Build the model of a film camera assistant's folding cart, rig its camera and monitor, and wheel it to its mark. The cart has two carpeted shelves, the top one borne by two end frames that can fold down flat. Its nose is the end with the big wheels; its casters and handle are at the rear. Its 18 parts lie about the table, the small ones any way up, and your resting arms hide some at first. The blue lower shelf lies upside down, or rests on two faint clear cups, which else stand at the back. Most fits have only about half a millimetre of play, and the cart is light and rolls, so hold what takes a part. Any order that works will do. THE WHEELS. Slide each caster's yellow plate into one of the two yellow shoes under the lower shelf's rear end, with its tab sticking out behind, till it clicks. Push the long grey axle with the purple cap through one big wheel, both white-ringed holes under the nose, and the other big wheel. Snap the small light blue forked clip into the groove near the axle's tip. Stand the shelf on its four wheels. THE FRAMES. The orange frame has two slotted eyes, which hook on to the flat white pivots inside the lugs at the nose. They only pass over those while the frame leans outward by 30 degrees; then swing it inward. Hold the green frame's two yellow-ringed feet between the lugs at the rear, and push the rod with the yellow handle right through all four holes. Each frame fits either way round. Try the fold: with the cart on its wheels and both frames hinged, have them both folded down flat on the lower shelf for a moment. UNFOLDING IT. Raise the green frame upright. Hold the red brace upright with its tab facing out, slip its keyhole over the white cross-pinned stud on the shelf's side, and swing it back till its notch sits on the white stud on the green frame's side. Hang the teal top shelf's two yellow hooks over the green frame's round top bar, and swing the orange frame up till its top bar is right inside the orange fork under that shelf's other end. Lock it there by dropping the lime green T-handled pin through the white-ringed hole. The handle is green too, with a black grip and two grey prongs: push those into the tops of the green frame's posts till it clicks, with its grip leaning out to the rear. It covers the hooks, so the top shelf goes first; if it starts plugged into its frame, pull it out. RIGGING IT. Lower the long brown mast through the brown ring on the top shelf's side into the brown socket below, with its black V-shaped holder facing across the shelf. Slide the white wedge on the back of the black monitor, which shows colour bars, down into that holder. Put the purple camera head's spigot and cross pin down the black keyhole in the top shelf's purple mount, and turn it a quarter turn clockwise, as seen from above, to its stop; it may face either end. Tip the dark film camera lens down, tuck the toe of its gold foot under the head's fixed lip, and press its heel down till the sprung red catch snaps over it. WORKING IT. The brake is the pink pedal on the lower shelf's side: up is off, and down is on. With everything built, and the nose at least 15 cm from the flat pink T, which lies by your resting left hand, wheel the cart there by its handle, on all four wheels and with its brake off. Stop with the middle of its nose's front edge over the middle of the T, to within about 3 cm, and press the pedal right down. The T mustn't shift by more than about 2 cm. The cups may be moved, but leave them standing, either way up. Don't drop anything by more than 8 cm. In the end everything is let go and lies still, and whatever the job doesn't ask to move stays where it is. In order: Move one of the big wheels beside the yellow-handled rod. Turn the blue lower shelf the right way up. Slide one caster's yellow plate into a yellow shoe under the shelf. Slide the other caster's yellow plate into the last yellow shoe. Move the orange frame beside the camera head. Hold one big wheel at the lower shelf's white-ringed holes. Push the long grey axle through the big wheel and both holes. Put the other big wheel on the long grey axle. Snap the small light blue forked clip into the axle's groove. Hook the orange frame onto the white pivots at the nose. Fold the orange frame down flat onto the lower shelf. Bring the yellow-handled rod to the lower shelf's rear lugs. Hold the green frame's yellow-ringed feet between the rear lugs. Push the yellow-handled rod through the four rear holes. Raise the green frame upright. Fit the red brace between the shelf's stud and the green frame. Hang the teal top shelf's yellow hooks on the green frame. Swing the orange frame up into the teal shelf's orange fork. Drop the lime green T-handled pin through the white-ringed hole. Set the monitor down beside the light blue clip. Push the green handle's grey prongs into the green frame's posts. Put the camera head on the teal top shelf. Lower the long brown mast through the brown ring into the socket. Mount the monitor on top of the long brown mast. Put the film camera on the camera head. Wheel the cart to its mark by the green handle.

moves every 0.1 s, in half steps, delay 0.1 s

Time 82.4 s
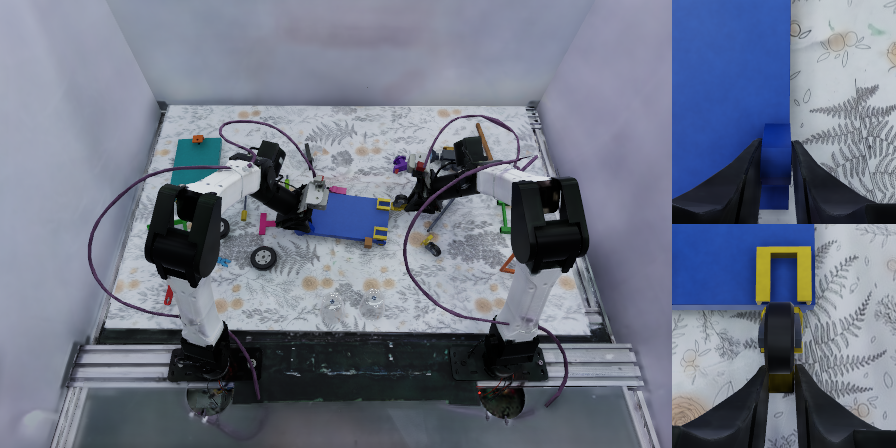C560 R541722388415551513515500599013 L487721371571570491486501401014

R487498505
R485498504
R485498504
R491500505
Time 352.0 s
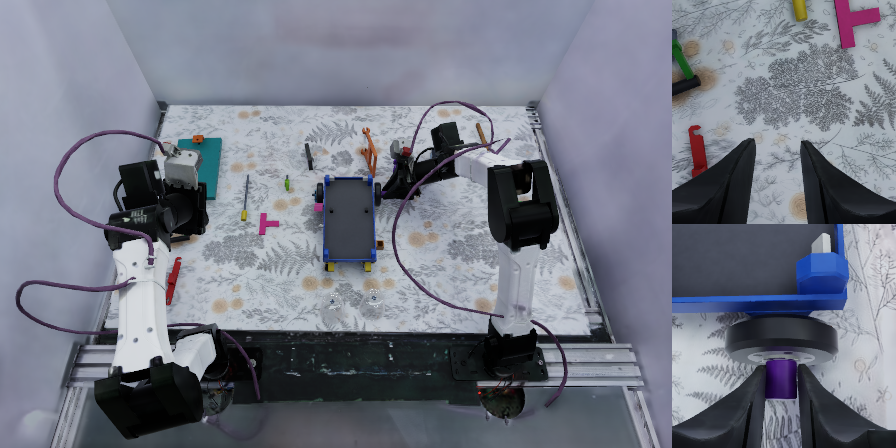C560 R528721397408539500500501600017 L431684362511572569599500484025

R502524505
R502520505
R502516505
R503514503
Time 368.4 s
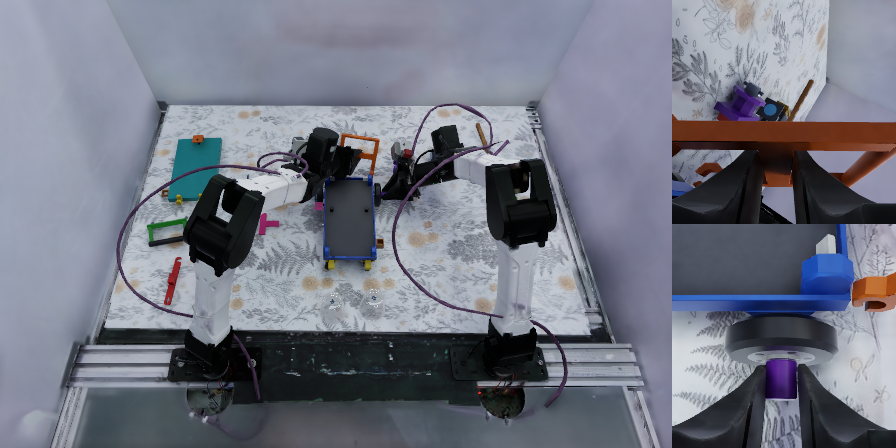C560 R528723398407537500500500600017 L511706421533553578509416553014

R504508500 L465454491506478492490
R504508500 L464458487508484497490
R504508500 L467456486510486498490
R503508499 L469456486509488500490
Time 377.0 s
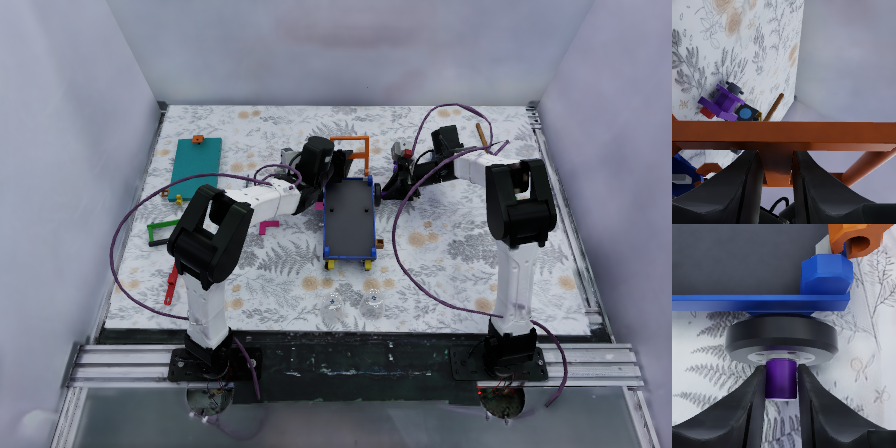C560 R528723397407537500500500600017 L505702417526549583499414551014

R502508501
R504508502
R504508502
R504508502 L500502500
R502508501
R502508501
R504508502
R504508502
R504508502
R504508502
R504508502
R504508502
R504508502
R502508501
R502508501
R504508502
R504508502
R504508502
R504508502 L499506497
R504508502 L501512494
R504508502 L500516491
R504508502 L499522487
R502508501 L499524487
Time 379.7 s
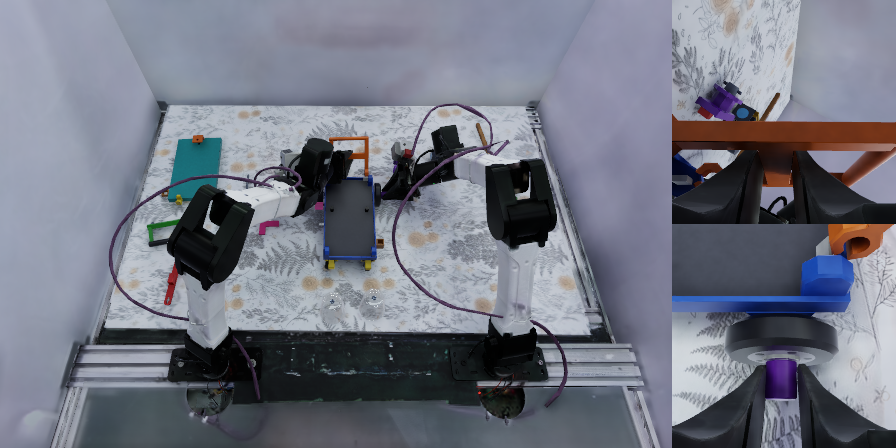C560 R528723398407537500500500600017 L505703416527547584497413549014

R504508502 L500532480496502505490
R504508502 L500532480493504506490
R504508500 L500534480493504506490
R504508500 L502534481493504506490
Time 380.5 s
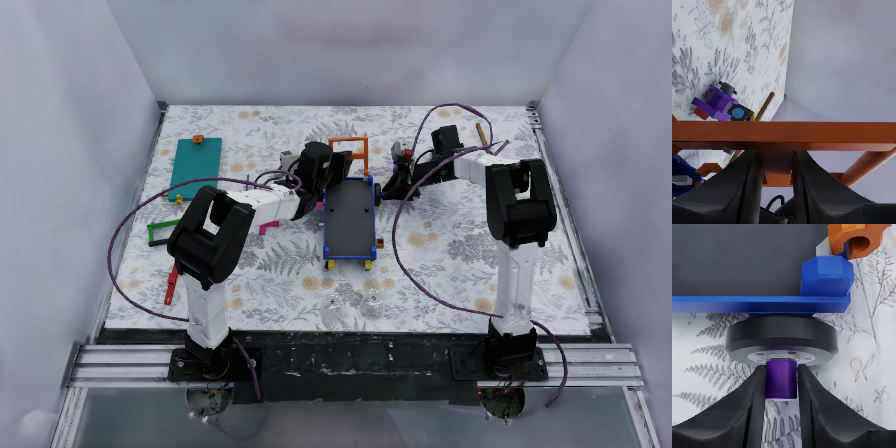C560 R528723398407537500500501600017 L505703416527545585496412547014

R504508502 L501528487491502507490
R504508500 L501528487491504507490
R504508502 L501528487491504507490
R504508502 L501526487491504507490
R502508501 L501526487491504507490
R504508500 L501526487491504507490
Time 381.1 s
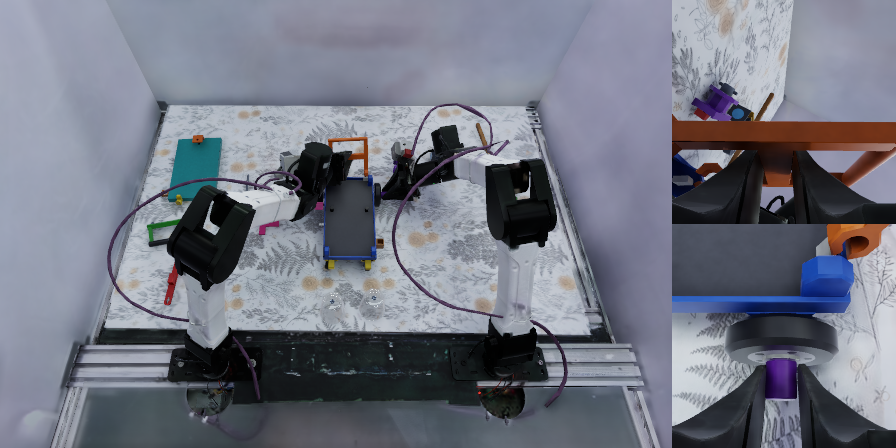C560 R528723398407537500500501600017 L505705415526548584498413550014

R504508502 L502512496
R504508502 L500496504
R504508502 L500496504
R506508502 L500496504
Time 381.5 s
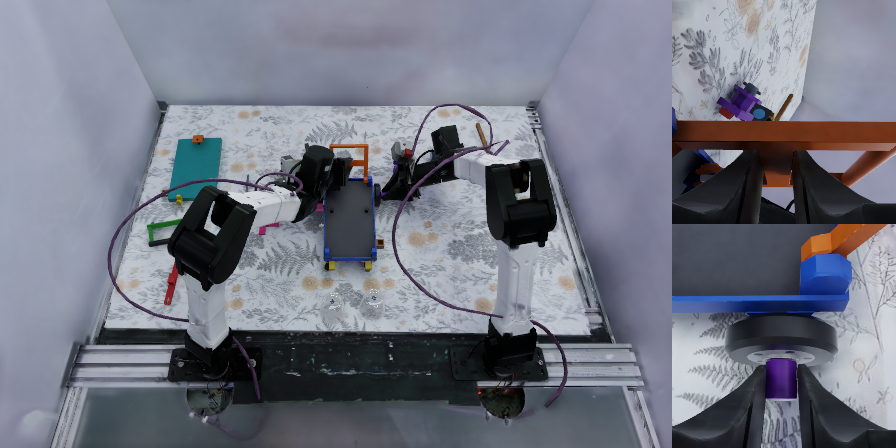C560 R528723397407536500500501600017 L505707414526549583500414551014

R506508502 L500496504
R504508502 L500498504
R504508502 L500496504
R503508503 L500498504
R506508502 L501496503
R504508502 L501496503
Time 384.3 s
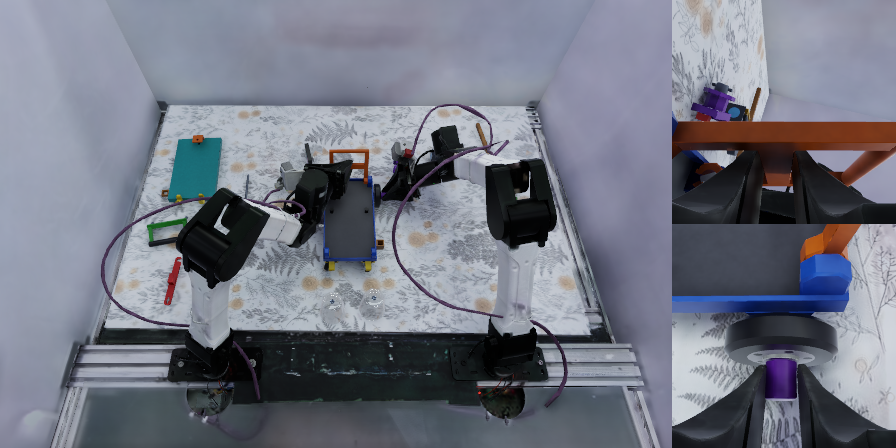C560 R528723397407536499500502600017 L505704411527524593500403525014

R505508504
R505508504
R505508504
R502504501502500496490
R498498499500500500490
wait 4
R500500500501500498522
R500500500501500498522
R500500500501500498520
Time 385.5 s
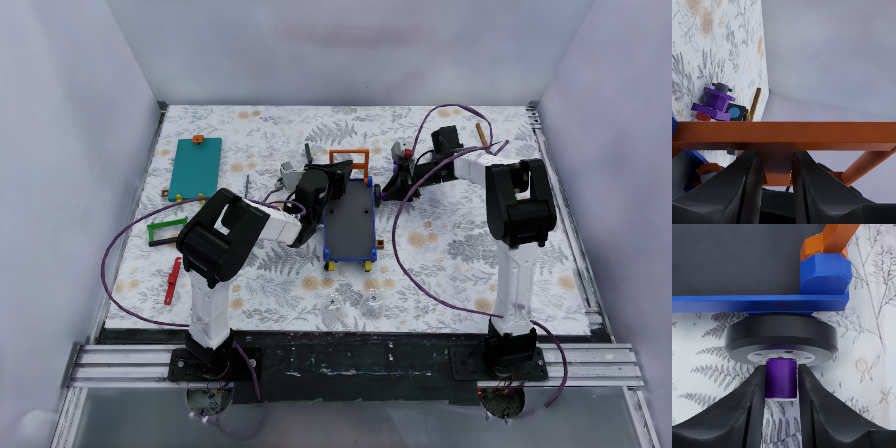C560 R529727397409541501502503600036 L505704411527524593500403525014

R491474496505496509500
R485454500509494515500
R484452502509494515500
R484454502509494515500
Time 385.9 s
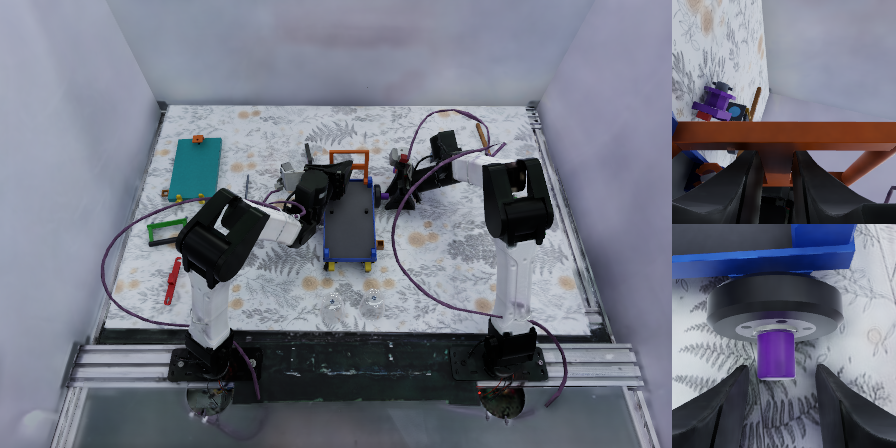C560 R530729397410543500503506600037 L505704411527524593500403525014

R486456503510494513500
R488460503509496510500
R492474503506496507500
R496490500
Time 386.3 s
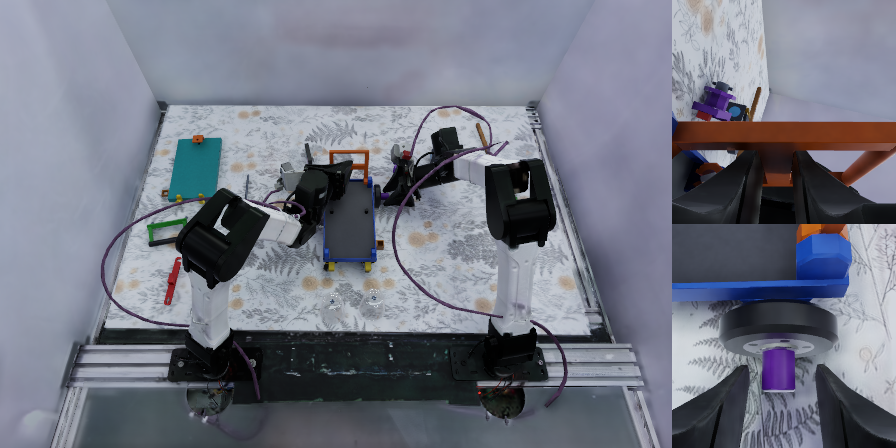C560 R528723397408538500501502600037 L505704411527524593500403525014

hold
R499506502
R499506502
R499506502
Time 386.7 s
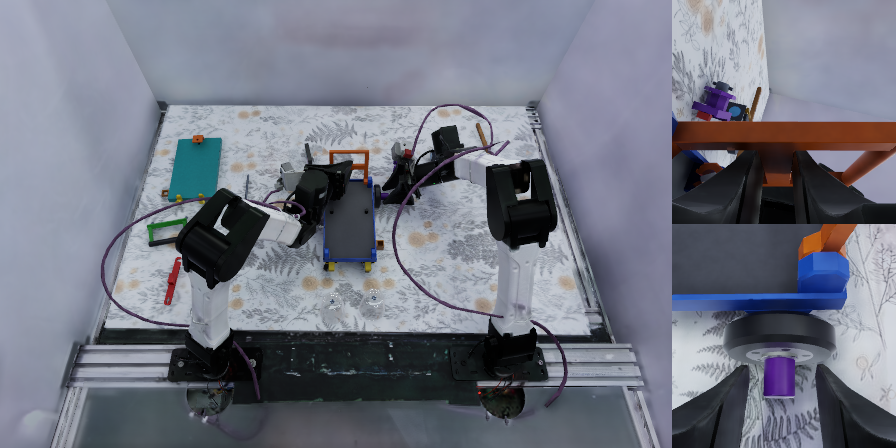C560 R528723397407537500500502600037 L505704411527524593500403525014

R501506503
R501506503
R501506503
R501506503
R502508501
R502508501
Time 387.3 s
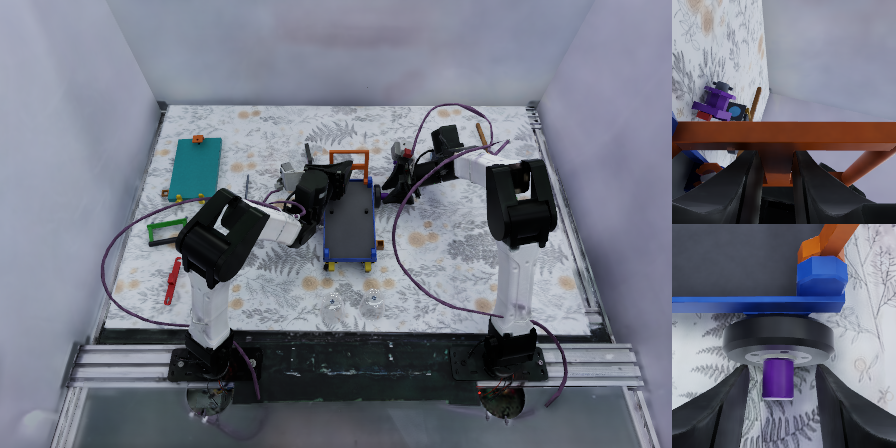C560 R528722397407537500500501600037 L505704411527524593500403525014

R502510501
R502508501
R502508501
R502504501
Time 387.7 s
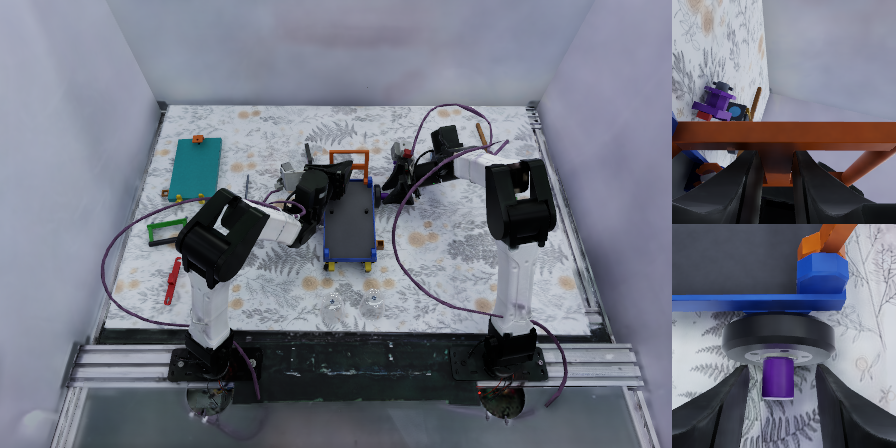C560 R528723397407537499500502600037 L505704411527524593500403525014

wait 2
R508494501
R515488500
R523480501
R532472501
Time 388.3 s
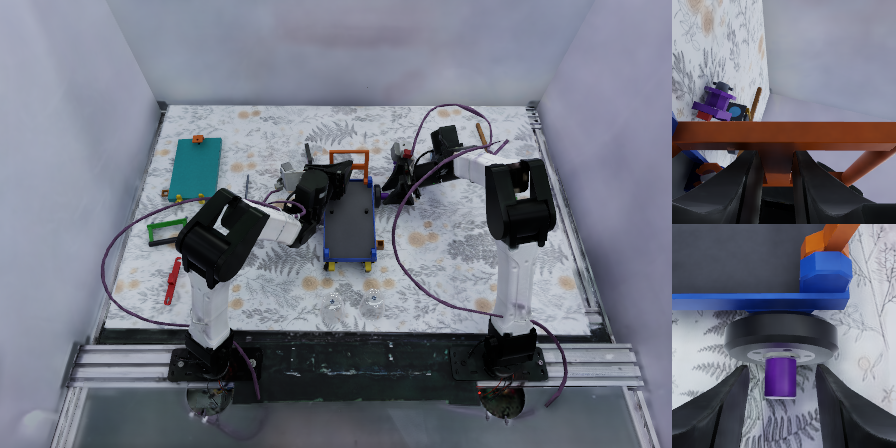C560 R528723396407538498499502600037 L505704411527524593500403525014

R537466501
R541462500
R531448498501502503494
R519434497503502503494
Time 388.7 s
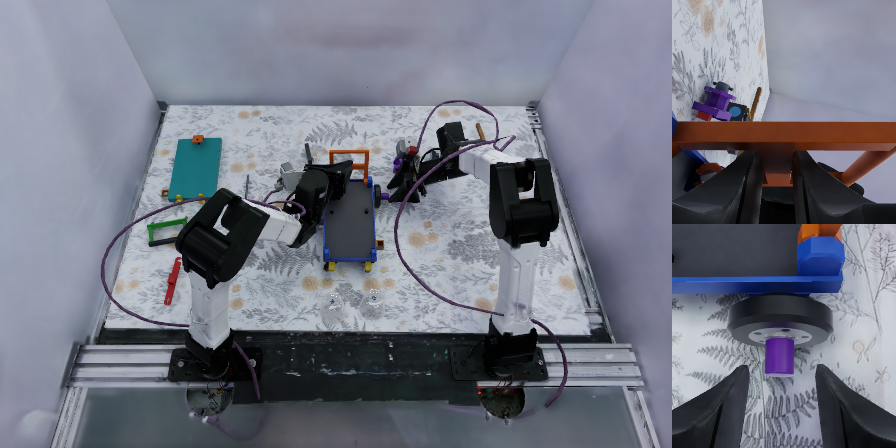C560 R533721397408539498500503600036 L505704411527524593500403525014

R508398497505502504500
R503362497507500505500
R502328501511500505500
R502316496509500504500
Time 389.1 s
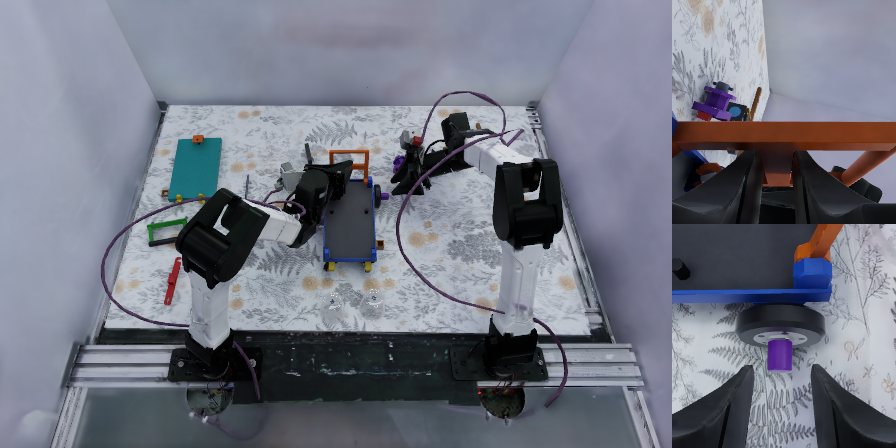C560 R533708399408539499499501600032 L505704411527524593500403525014

R502320486505502504500
R501332478
R494340478497502501500
R487342479497502497500
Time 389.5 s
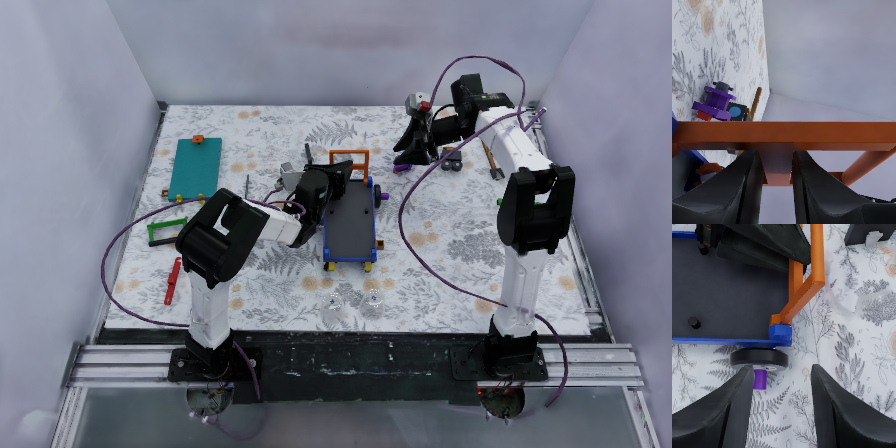C560 R532682402407538503500492600032 L505704411527524593500403525014

R462384486498504488500
R438442493494506480500
R429498498485508474500
R436546512486512472500
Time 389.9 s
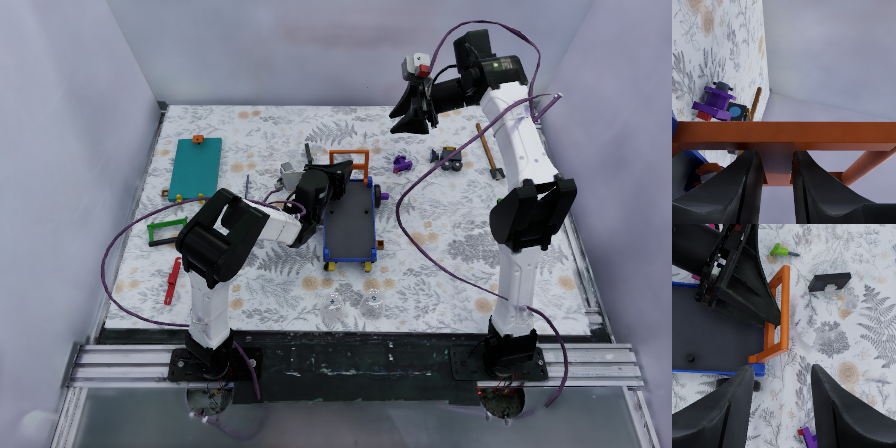C560 R523663401409541505497482598032 L505704411527524593500403525014

R453570523490514474500
R466584524493516475500
R476578531500514485500
R484574532501512492500
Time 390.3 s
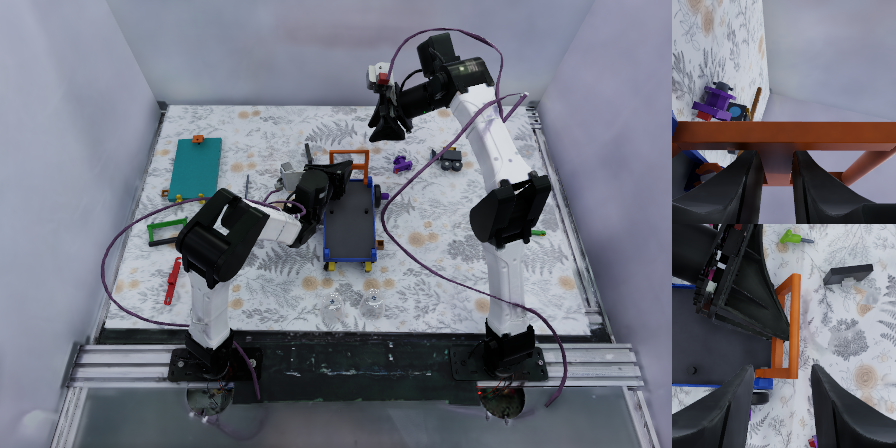C560 R515674403415552504497488599032 L505704411527524593500403525014

R492560529503510497500
R497524527511508500500
R495502522514506504500
R496490514514506504500
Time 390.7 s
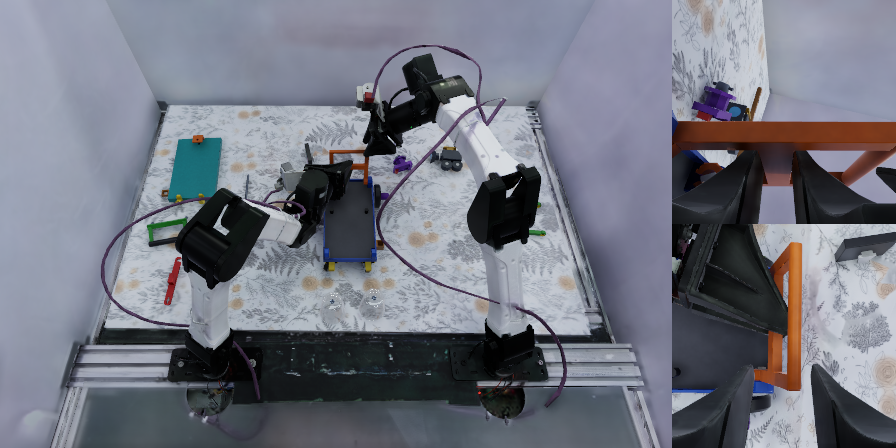C560 R514687406417556504499491600032 L505704411527524593500403525014

R496490509511504505500
R498486506509504504500
R496482505509504504500
R497486503509504504500
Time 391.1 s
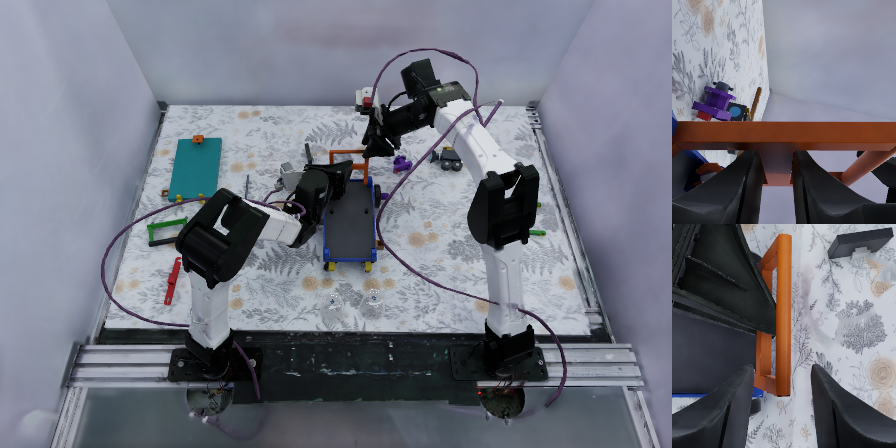C560 R514690407417555505499489599032 L505704411527524593500403525014

R497490501507504503500
R497488501507504503500
R497478501507504503500
R498474499507504503500
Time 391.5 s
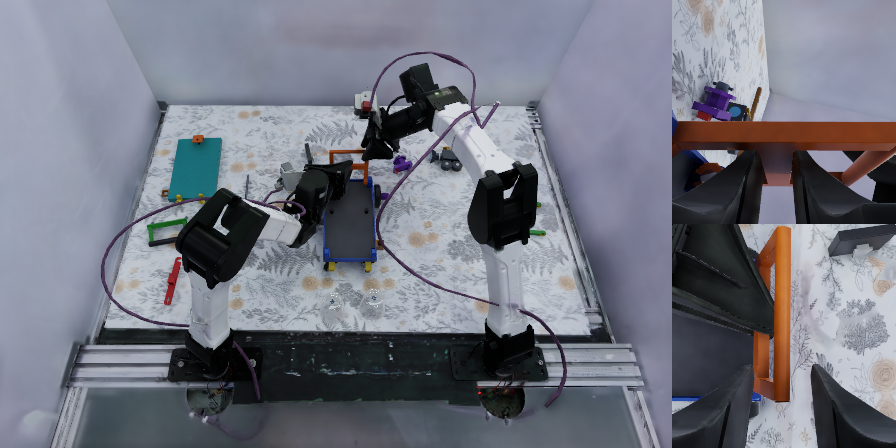C560 R513693407417555506499489599032 L505704411527524593500403525014

R499472497507504503500
R501474498505504504500
R501472498505504504500
R501470498505504504500
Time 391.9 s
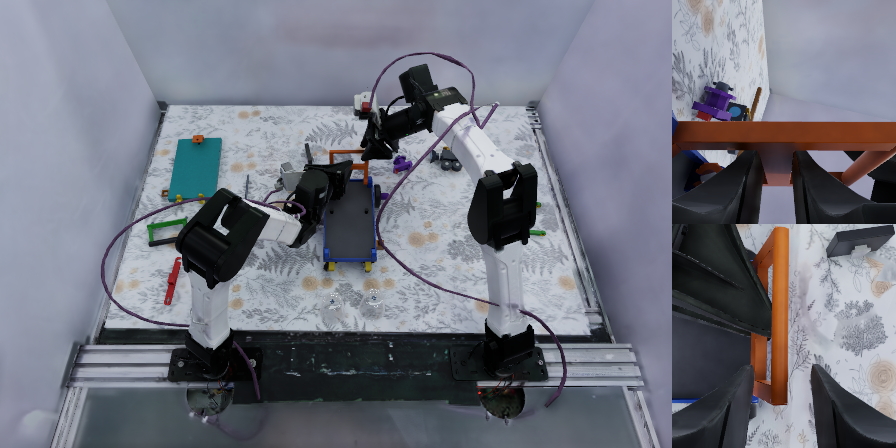C560 R513693407417555506499488599032 L505704411527524593500403525014

R501472498506504502500
R501480498
R500492500
R499506502
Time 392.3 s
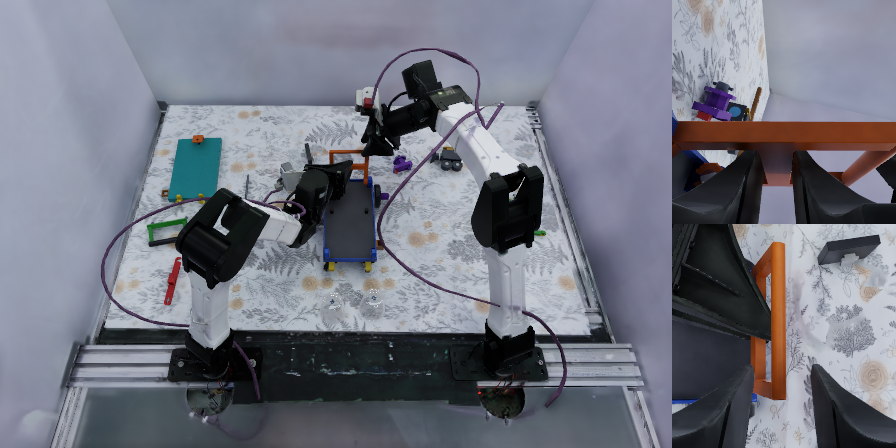C560 R513688407416553509501485599032 L505704411527524593500403525014

R500514500
R500514500
R500512500
R500508500
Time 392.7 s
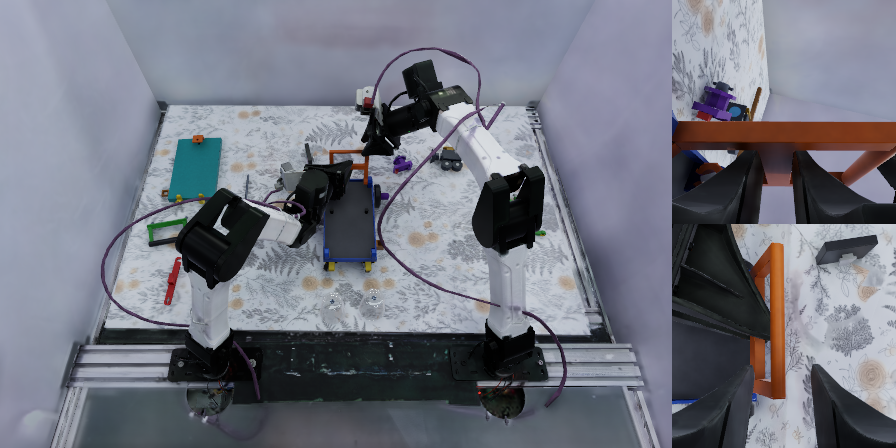C560 R513688407416554509502485599032 L505704411527524593500403525014

R500508500
R500508500
R500508500
R500508500
R489514500498500499494
R482518501498500499494
R476522500497500501495
R481520503
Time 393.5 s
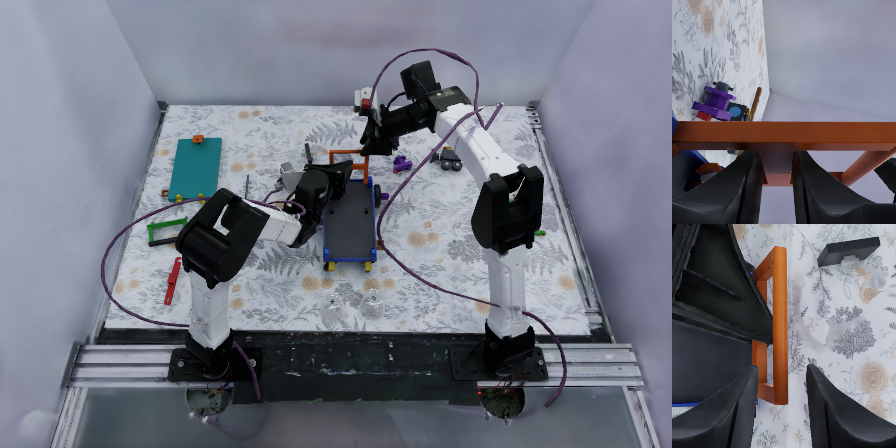C560 R511689406416554509501485599026 L505704411527524593500403525014

R484520506
R488520508
R485520509
R482522505
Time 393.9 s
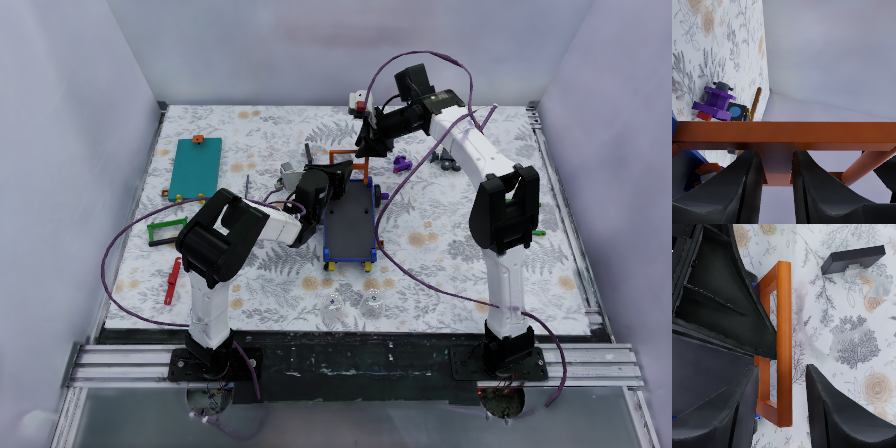C560 R509690406416553509501486599026 L505704411527524593500403525014

R482520505
R489518506
R495514507
R499512508
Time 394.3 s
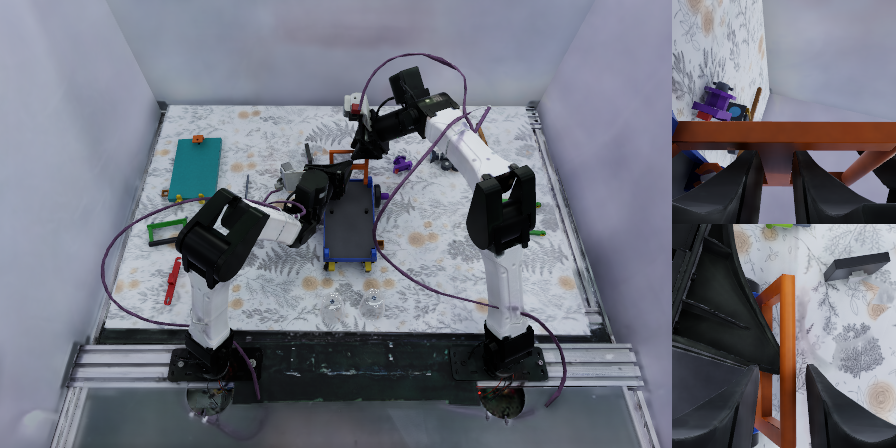C560 R507692406416553508501486599026 L505704411527524593500403525014

R499512506
R499512506
R499512506
R500512504
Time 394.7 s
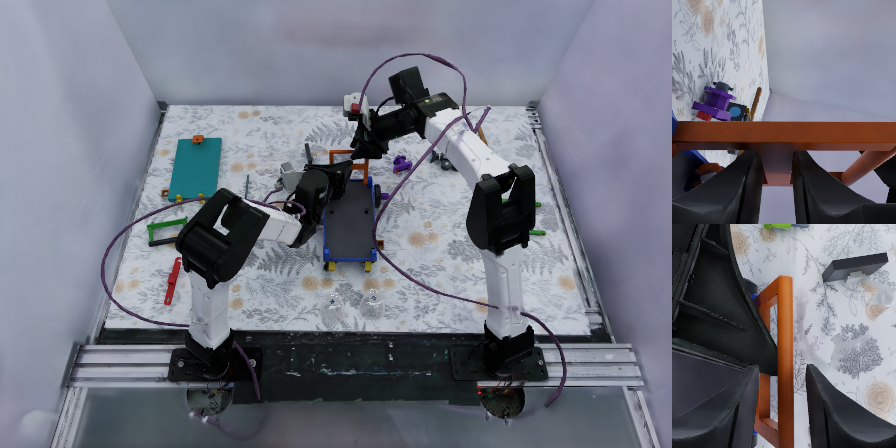C560 R507692407416553509501486599026 L505704411527524593500403525014

R501510503
R501504503
hold
R501496503
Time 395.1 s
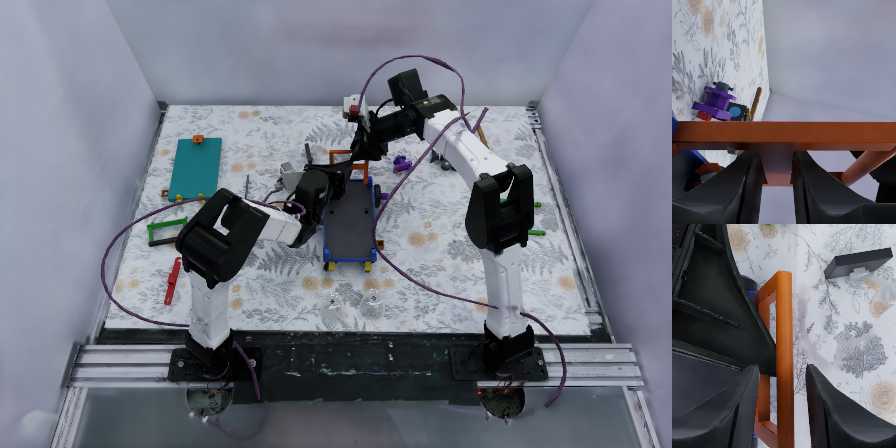C560 R507694407416554509502487599026 L505704411527524593500403525014

R502496501
R502496501
R502496501
R500496500
R500496500
R500496500
R500496500
R500496500502500501474
R500496500502500501474
R500496500502500501484
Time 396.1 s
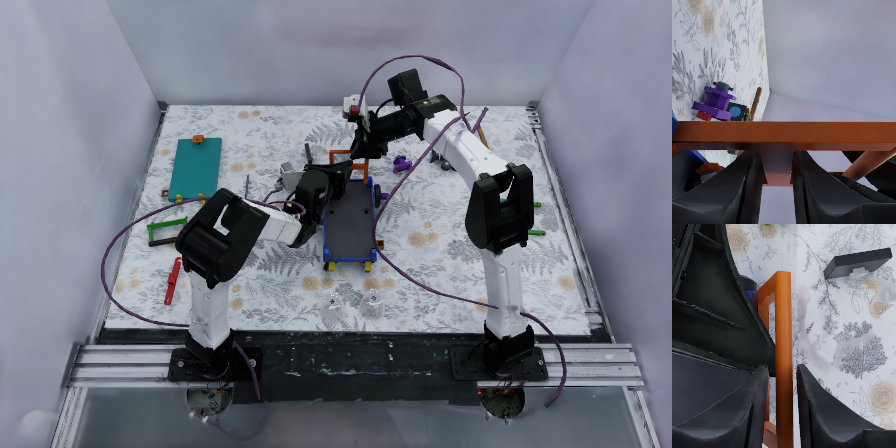C560 R507694407416554509502486599009 L505704411527524593500403525014

R501498498500498500492
R501498498500498500492
R501498498500498500492
hold
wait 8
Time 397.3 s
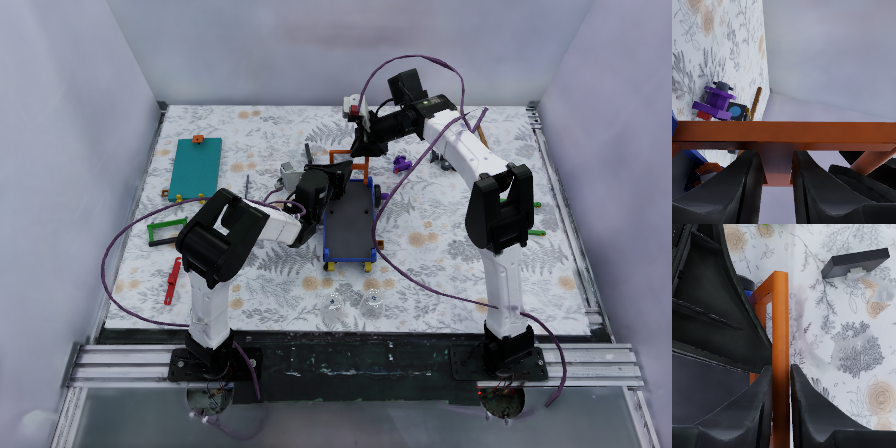C560 R507694407416554509501486599009 L505704411527524593500403525014

hold
hold
hold
hold
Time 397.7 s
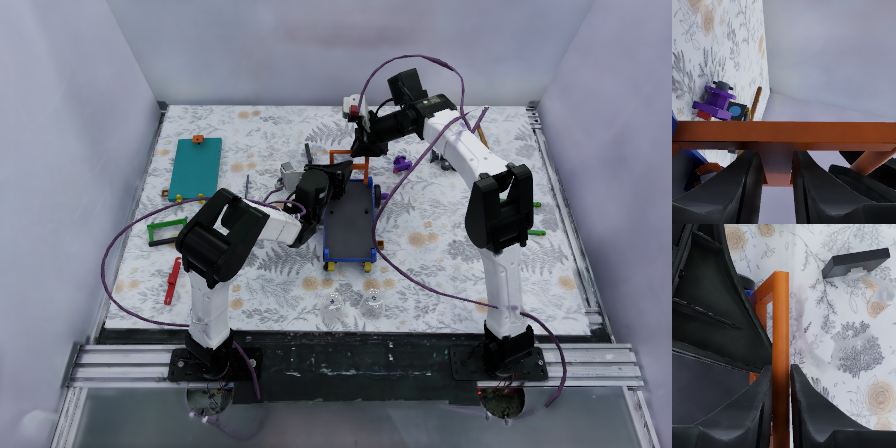C560 R507694407416554509501486599009 L505704411527524593500403525014

L500500500500500500516
L500500500500500500516
L500500500500500500515
L501490503
L501488503506500496500
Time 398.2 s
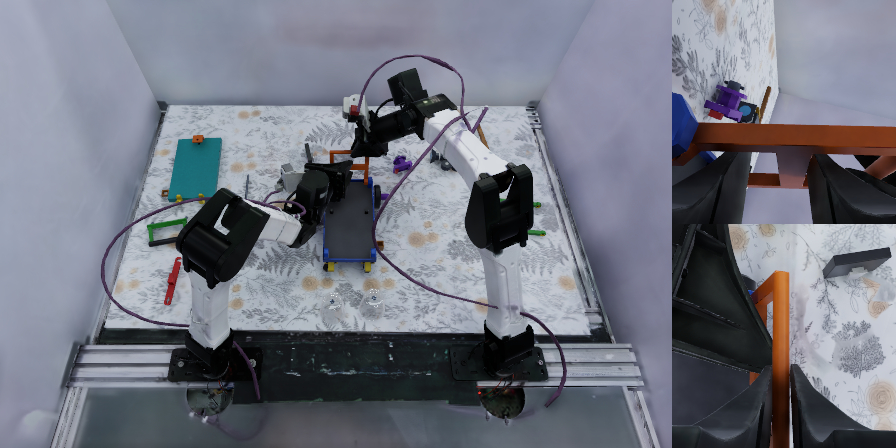C560 R507694407416554508501486599009 L505706410527527592502404527029

L500488504506500496500
L500488504506500496500
L492486494
L485484485
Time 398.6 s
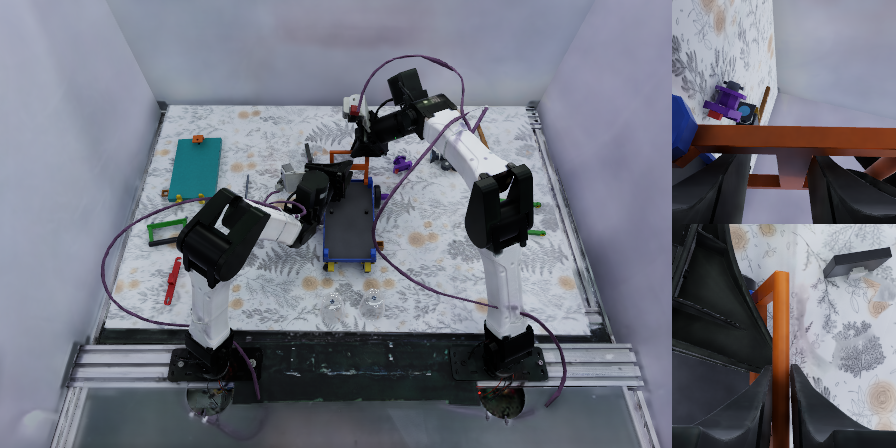C560 R507694407416554508501486599009 L505706410527526593501404527029

L475482476
R498498504 L471482472
R500498509 L468480473
R500496515507504499492 L473480482
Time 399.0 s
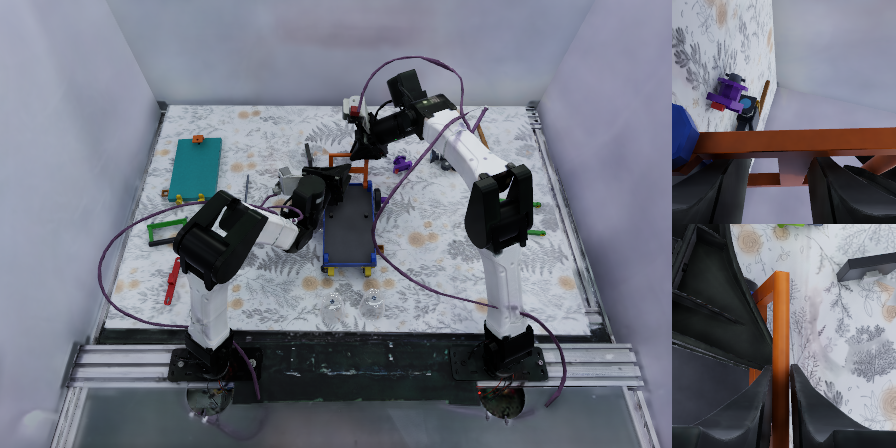C560 R506694405416554505499490599009 L503706407529525592501403526030

R500496515509504500492 L473480486
R500496515509504500492 L474480489
R500496515509504500492 L473480486
R500496515509502500492 L473480486
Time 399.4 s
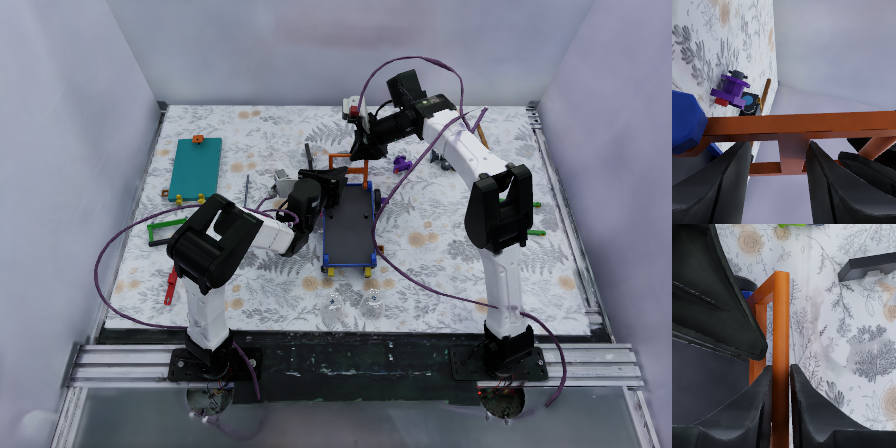C560 R506694405416554505500490599009 L501705405529525592502403526030

R499496513507502499492 L473480486
R500496509 L477482488
L483470495504498495500
R501500492 L491446505510498491500
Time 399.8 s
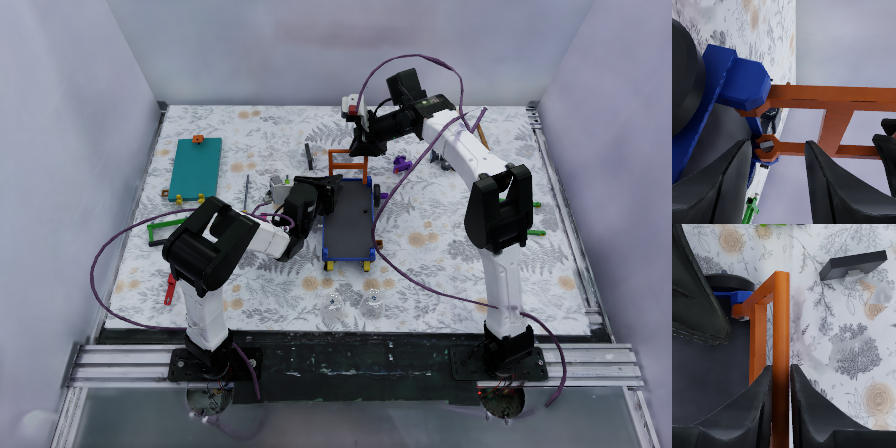C560 R506693408416554510502485599009 L498710402527531591505405530029

R500502491 L493442506511498490500
R500500491 L493444506513498490500
R500502491 L495442507514498488500
R500500491 L495446507514498488500
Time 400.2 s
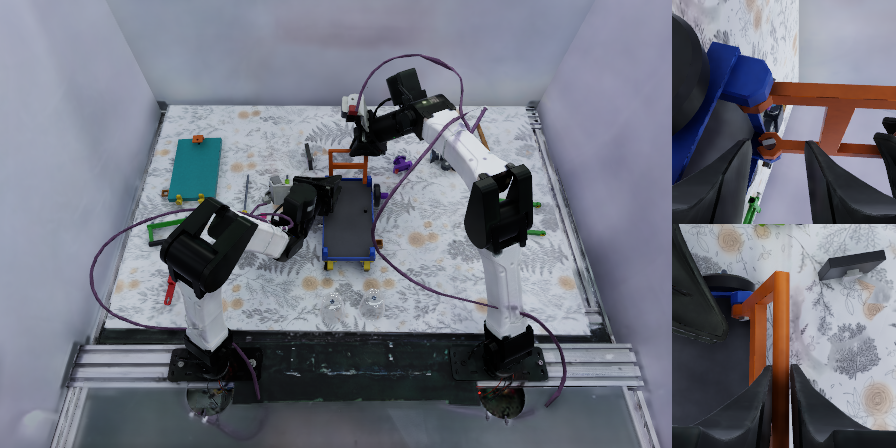C560 R506693408416554510502485599009 L498708402527530591505405530029

R500500491 L498456506511500490500
R500500491 L500472504508500492500
R501500492 L501486503504500495500
R501502492 L502494501
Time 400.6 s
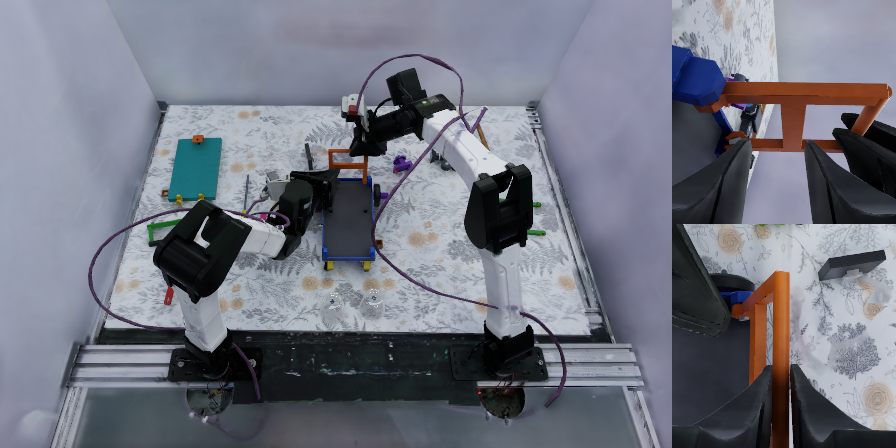C560 R506693408416554510502485599009 L497703403527526593502403526029

R501500492 L502496501
R501500494
R500500496
hold
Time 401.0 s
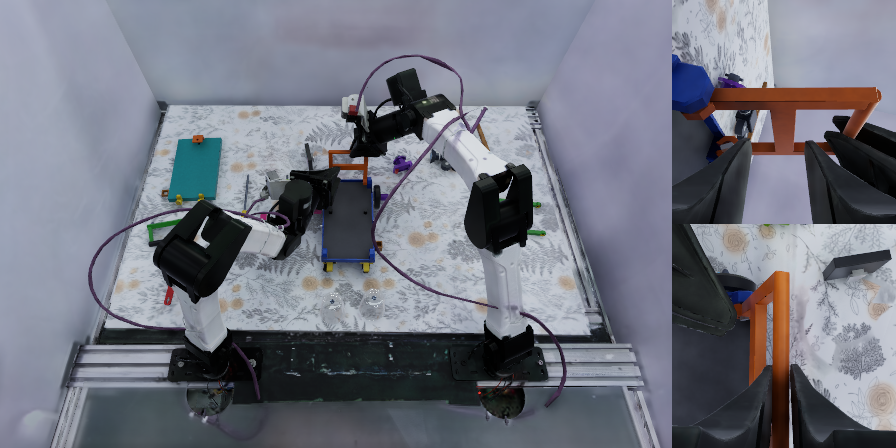C560 R506693407416554508501486599009 L497703403527525593501403525029

hold
hold
hold
hold
